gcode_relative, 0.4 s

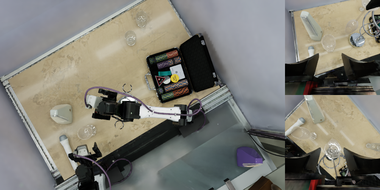R 300 67 285, 53 48 -70, 71 -70 6, 87. L 160 259 225, 83 -24 -51, -27 -96 0, 87. Camera 174 -78 1572, 5 -4 -100, -52 -86 1

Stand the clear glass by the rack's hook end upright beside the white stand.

T1 G91 G1 X-0.7 Y-0.3 Z-0.9 A-0.2 B0.0 C0.3 S87.8
T2 G91 G1 X0.0 Y0.0 Z0.0 A0.0 B0.0 C0.0 S87.8
